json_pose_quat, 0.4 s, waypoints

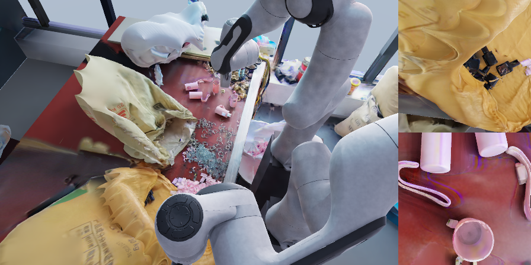R 323 -408 103, 10 1 -100, 19 -98 1, 16. L 298 361 312, 0 -1 -100, 2 -100 1, 78. Camera 248 471 1002, 11 -53 -84, -98 -20 0
{"right": {"position": [0.323, -0.408, 0.103], "rotation": [0.001, -0.994, -0.093, -0.049], "gripper": 0.016}, "left": {"position": [0.298, 0.361, 0.312], "rotation": [0.004, 1.000, 0.008, -0.001], "gripper": 0.078}}

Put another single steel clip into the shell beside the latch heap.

{"right": {"position": [0.325, -0.414, 0.114], "rotation": [0.003, -0.996, -0.065, -0.062], "gripper": 0.012}, "left": {"position": [0.299, 0.361, 0.312], "rotation": [0.003, 1.000, 0.005, -0.001]}}
